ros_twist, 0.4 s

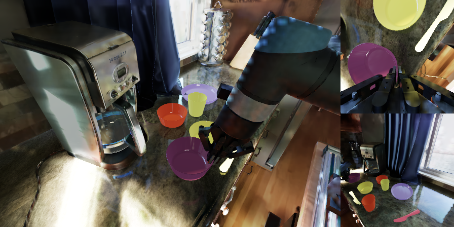R 347 254 100, 21 12 -97, -84 -49 -24, 3. Camera 251 516 429, 54 -59 -60, -74 -67 -1

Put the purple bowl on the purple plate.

twist: {linear: {x: 0.000, y: 0.000, z: 0.001}, angular: {x: 0.00, y: 0.00, z: 0.00}}
gripper: {position: 0.000}
